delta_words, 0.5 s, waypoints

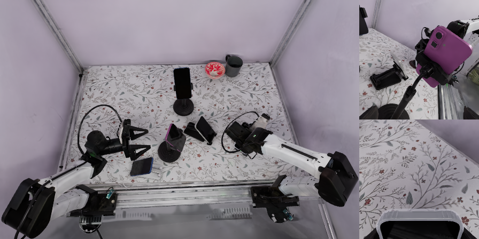R 341 849 382, 45 65 62, 80 2 -60, 76. L -129 771 310, 97 3 23, 22 -41 -88, 94. Camera 971, 0 89 46, 100 -1 0

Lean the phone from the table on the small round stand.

R right 7 down 10 near 5 tipnear 1 cw 1 tipright 1 close 35 L right 0 open 1
